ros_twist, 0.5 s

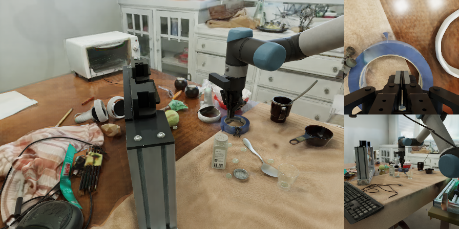R 718 -82 55, -1 0 -100, 94 -34 -1, 2. Camera 316 595 498, 63 -59 -51, -69 -72 -2

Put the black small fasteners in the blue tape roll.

twist: {linear: {x: -0.099, y: 0.083, z: 0.045}, angular: {x: -0.72, y: -0.05, z: 1.07}}
gripper: {position: 0.036}
